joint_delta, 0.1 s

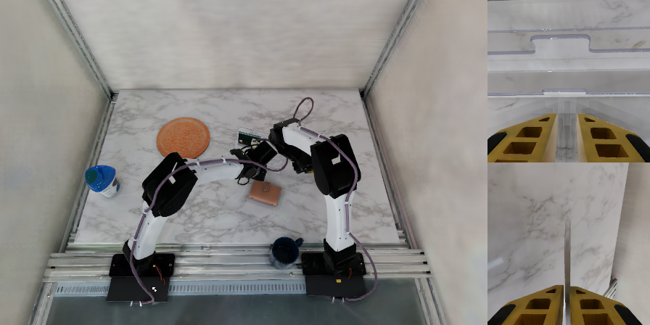R joints 24 120 85 -81 41 36, 315 -292 73, -6 -74 -67, -3 -67 74, 3. L joints -52 123 87 -28 -17 -29, 341 -61 26, 48 -15 -87, -32 -95 -2, 12. Camera -173 -10 954, 51 -1 -86, -1 -100 1

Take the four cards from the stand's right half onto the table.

R500500500500500500497 L506500497528494505499
